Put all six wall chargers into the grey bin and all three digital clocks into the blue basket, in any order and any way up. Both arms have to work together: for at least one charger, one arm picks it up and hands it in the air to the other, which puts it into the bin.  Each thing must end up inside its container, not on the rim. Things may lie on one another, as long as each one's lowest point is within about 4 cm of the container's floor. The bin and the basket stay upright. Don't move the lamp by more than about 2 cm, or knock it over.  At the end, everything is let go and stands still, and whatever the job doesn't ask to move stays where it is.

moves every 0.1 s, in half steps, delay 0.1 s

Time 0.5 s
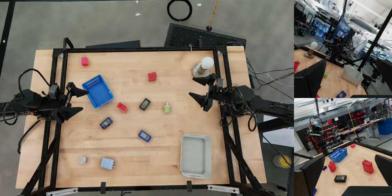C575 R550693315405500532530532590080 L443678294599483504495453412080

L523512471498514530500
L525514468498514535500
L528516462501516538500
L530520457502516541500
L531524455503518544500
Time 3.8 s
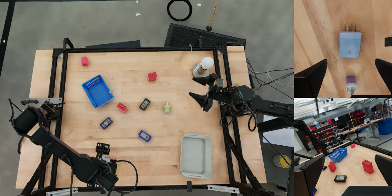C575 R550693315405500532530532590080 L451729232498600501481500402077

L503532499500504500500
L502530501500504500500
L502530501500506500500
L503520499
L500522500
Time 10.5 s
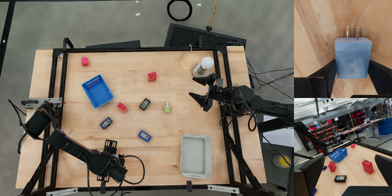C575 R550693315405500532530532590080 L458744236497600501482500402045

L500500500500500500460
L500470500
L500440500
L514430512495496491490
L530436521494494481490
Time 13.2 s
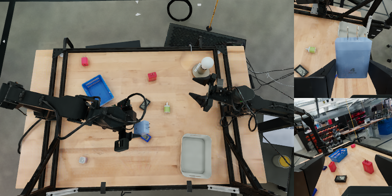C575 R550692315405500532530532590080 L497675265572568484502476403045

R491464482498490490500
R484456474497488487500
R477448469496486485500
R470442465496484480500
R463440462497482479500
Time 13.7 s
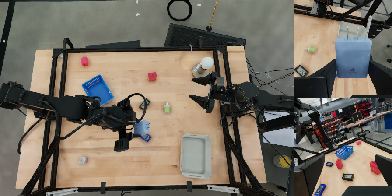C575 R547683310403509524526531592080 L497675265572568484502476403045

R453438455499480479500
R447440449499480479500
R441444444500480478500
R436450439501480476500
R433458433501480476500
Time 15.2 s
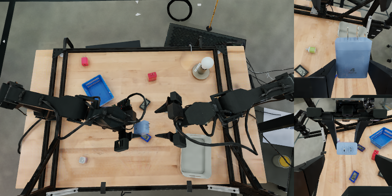C575 R510662270417555488500522598080 L497674265572568484502476403045

hold
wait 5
R492508498
R482514496
R479520494
R478520491
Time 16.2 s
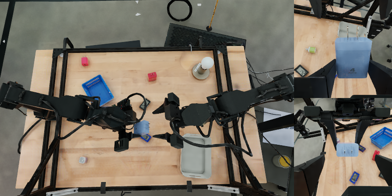C575 R507664269417555488500522598080 L497674265572568484502476403045

R485514495
R484512496
R479512497
R476516495
R476516495
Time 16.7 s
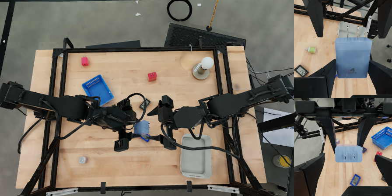C575 R502668268417555488501522598080 L497674265572568484502476403045

R479512497
R482510496
R482512496
R488508496
R494502499500500500460
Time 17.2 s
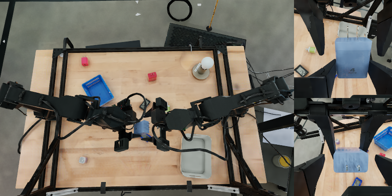C575 R498671267418555488501522597080 L497674265572568484502476403045

R498498499500500500460
R500498500500500500460
R500500500500500500460
R500500500500500500460
R500500500500500500460
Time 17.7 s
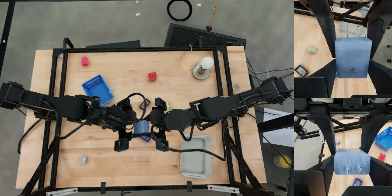C575 R497671267418555488500522597045 L497674265572568485502476403045

R500500500500500500460
L500500500500500500526
L502500501500500500526
L500500500500500500522
L500500500500500500505
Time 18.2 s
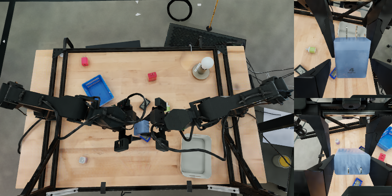C575 R497671267418555488501522597045 L497674265572568484501476403066

hold
hold
hold
R513492502 L489490504500500500511
R527484504 L477480506500500500511
R539472506 L465468507500500500507
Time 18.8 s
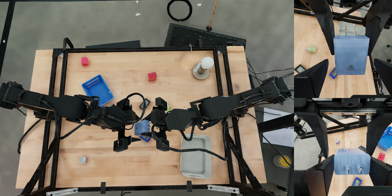C575 R499670267418556488501522597045 L496673265572568484501476403075

R546468507 L459460506
R531478504 L473476505
R511492501 L490492502
hold
hold
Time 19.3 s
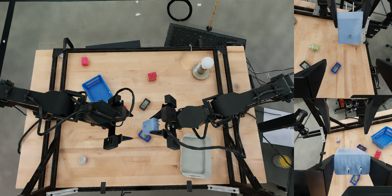C575 R505666268418555488500522598045 L490667267572568484501476403079

R507518486499498493490
R528562447496494476490
R562618406495492451490
R603656386501494434490
R639668390511496427490
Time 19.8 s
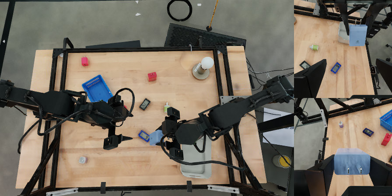C575 R514681256432572484502523597045 L490668267572568484501476403079

R661656414523498431490
R659626445530500444490
R631590473531502460490
R582550492522502478490
R532518498509502491490
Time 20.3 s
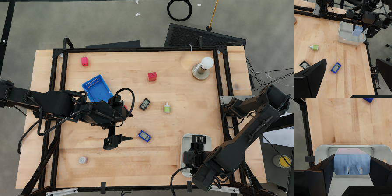C575 R550712240474596502509501600045 L490668267572568484501476403079

R506504501
hold
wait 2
R496528498
R493554496
R496570500
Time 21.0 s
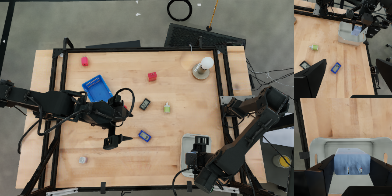C575 R552716240476597504509498600045 L490668267572568484501476403079

R499568502
R500566500
R500566500
R500550500
R502534501
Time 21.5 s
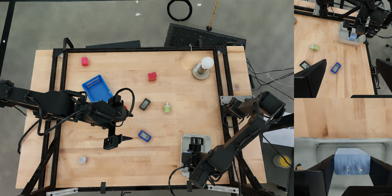C575 R551733240476597504509498600045 L490668267572568484501476403079

R500514500500500500514
R500506500500500500510
R500500500500498500508
hold
hold
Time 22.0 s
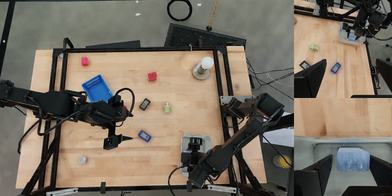C575 R551736240476597504509498600054 L490668267572568484501476403079

hold
R500462500
R500426500
R498404499499500502508
R500408500500500500508
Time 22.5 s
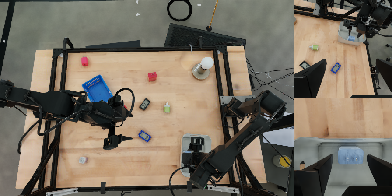C575 R551727240476597504509498600055 L490668267572568484501476403079

R498442499500500500506
R500480500
hold
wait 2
L497508492504504502500
L489530472510514507500
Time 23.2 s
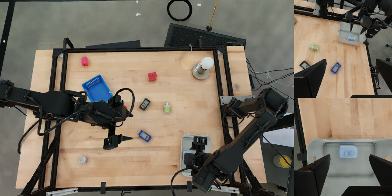C575 R551717240476597505509498600062 L490668267572568484501476403079

L474562449519528516500
L456592427529544523500
L435612410536558527500
L413624406541570529500
L392630411543576530500
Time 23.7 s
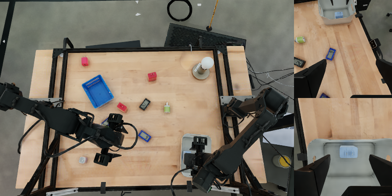C575 R551717240476597505509498600062 L479687250553582478469495405079

L376630421543582530500
L366626436543586530500
L363614457541586529500
L366598474536580527500
L379582492531572524500
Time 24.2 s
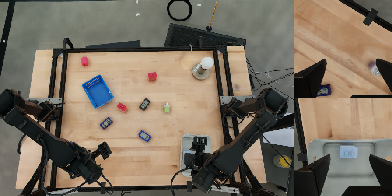C575 R551717240476597505509498600062 L446717234515598487413507451079

L398564503526560520500
L425544507520546514500
L455526505511528510500
L485510504504510504500
hold
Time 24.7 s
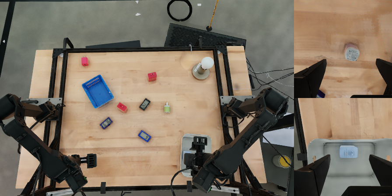C575 R551717240476597505509498600062 L426729235499600501400499490079

hold
hold
hold
R495500502 L498510499500514500475
R491502505 L497520501500526500475
R488500505 L495528502500532500484
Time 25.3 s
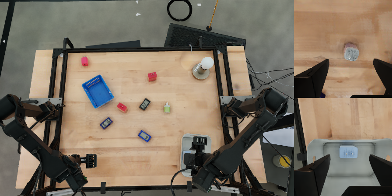C575 R551717240476597505509497600062 L426731235498600501400498495064

R487498503 L497528501500530500500
R487500503 L497528501500530500500
R487500503 L497526501500530500500
R488500505 L497528501500518500500
R489498504 L500530500500506500500
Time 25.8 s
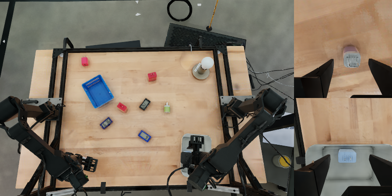C575 R548718241476597505509497600062 L425737235498600501402498520055

R487498503 L500528500
R487500503 L500526500
R492500503 L499516502502500501460
L499506502502500501460
L501498498500500500460
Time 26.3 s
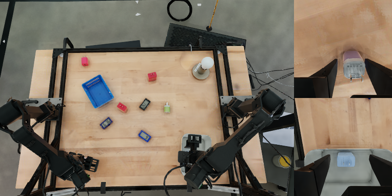C575 R545718242476597505509497600062 L425743235498600501403498523042

L498500499500500500472
L500500500500500500472
L500500500500500500472
R474482507496502507500 L500470500
R449466517493502514500 L500440500
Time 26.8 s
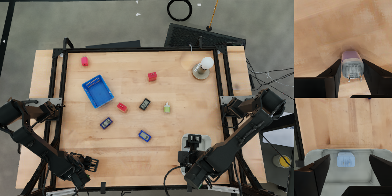C575 R545717242476597504509498600062 L425742235498600501403498523029

R434456521492502521500 L514434507495496488490
R434458521491502522500 L530446517490492479490
R430454524490504524500 L543444526486490471490
R426450524490504524500 L549436531485488468490
R423448524490504524500 L553432533484486465490
